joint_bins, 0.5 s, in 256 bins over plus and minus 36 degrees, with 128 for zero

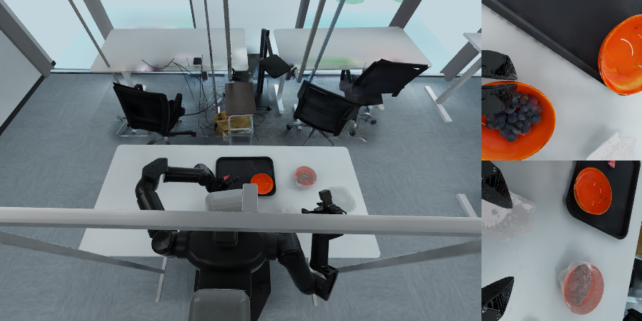R joints 27 -25 -44 -145 32 72 96, 270 -444 184, 52 22 -83, 37 -93 -2, 92. L joints 84 146 63 -110 115 39 11, 314 -20 84, -8 -48 -87, -81 -48 34, 3. Camera -140 -47 1351, 52 0 -85, 2 -100 1

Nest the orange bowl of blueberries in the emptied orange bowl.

128 128 128 128 128 128 128 255 118 126 131 123 138 132 131 0
